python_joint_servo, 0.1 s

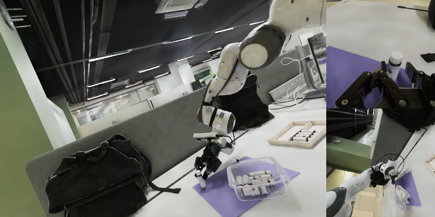R joints 12 69 -15 -74 82 97 37, 650 235 52, -13 90 -42, 99 14 0, 40. Camera 48 597 431, 89 -46 -5, -44 -81 -37
arm.servo_j([0.207, 1.198, -0.260, -1.299, 1.434, 1.699, 0.643])
arm.gripper.move(0.040)

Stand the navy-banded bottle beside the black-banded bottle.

arm.servo_j([0.182, 1.112, -0.299, -1.372, 1.396, 1.642, 0.633])
